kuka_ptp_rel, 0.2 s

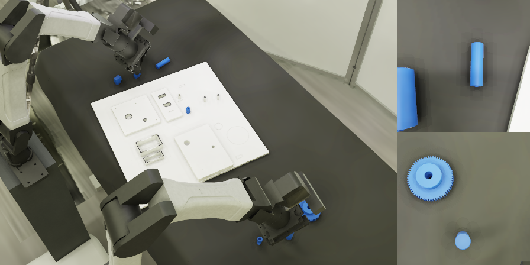R joints -16 98 64 -26 0 0, 363 -355 58, 48 -15 -86, -28 -96 1, 31. L joints 7 107 68 -19 0 0, 413 298 29, 52 5 -85, 11 -99 0, 8. Camera -62 -598 1098, 37 45 -81, 78 -63 0

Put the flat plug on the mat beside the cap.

R: PTP_REL {A1 -0.13, A2 -0.02, A3 -0.02, A4 0.02, A5 -0.27, A6 -0.22}
R: GRIP(31.8)
L: PTP_REL {A1 -0.06, A2 -0.24, A3 0.24, A4 -0.05, A5 -0.22, A6 0.03}
L: GRIP(25.9)
